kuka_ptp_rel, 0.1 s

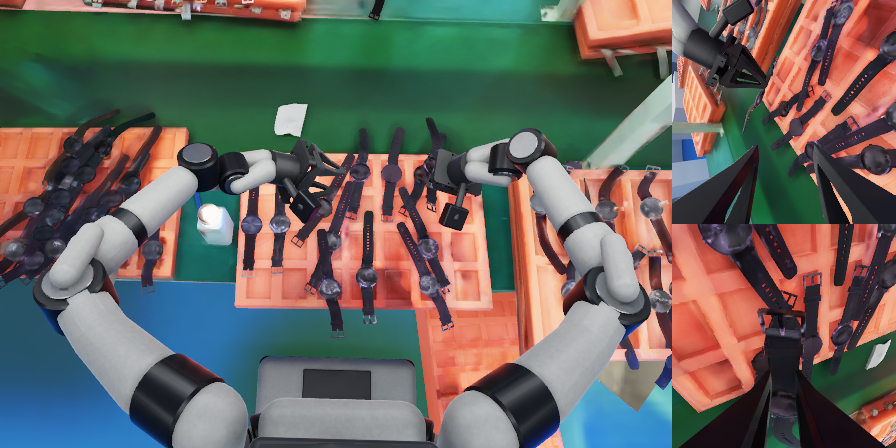R joints -60 44 -62 -71 -52 -57 -27, 485 -173 129, 10 36 -93, 12 92 37, 18. L joints -61 47 -71 -87 -7 -41 -26, 448 28 215, 8 -82 -57, -50 46 -74, 45. Camera 53 15 1171, 31 1 -95, 4 -100 1

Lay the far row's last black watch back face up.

R: PTP_REL {A1 0.57, A2 0.55, A3 0.36, A4 0.51, A5 3.03, A6 -0.68, A7 0.93}
R: GRIP(11.3)
L: PTP_REL {A1 0.57, A2 -0.08, A3 0.04, A4 -0.32, A5 0.24, A6 -0.01, A7 0.92}
L: GRIP(46.3)
